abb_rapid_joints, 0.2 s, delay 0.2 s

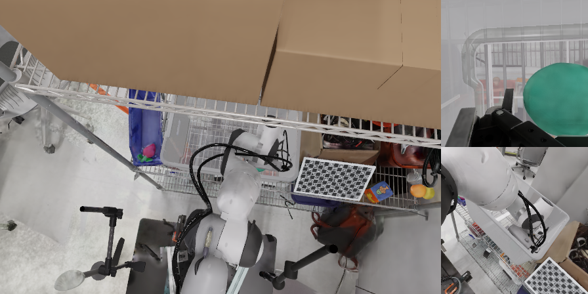R joints -6 60 -9 -74 4 120 -14, 648 -162 32, -26 -3 -97, -1 100 -3, 86. Camera 324 -40 1328, 28 5 -96, 17 -99 0
MoveAbsJ [-5.8,60.3,-9.1,-74.0,4.2,119.9,-13.6], vmax, fine, tool0;
g_MoveTo 85.6;

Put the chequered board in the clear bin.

MoveAbsJ [-5.4,59.1,-9.6,-75.8,4.0,120.6,-14.3], vmax, fine, tool0;
g_MoveTo 85.8;
